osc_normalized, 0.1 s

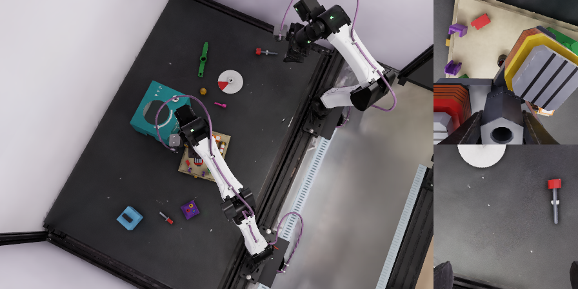R 219 -373 240, 36 10 -93, 27 -96 0, 76. L 355 64 155, 1 0 -100, 42 -91 0, 24. Camera 192 275 1369, 9 -20 -98, -90 -43 0

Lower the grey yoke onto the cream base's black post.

[0.000, 0.000, 0.000, 0.000, 0.000, 0.000, -0.74, -0.002, 0.002, -0.028, 0.007, 0.009, 0.000, 1.00]
